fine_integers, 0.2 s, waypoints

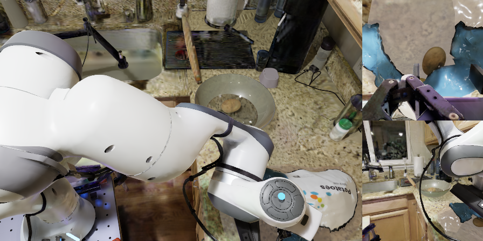R 569 -188 110, 33 18 -93, 5 98 20, 69. Camera 251 -358 863, 17 57 -80, 96 -29 0
56937,-18823,10993,1179,27948,2752,6884

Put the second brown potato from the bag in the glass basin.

58473,-19631,10474,1071,27658,3006,6922
